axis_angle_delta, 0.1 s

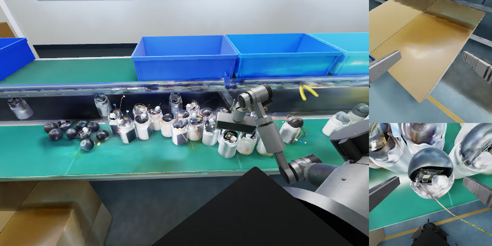R 496 -574 154, 27 -32 -91, -76 -65 0, 92. L 591 400 -43, 74 2 -67, -1 -100 -4, 92. Base. Head -35 41. Camera 130 -32 760, 62 -44 -66, -58 -81 0

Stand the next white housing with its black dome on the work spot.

right position: 0.1 -0.1 -0.2; rotation: -0.53 -0.63 0.57 0.1
base: 0.0 0.0 0.0
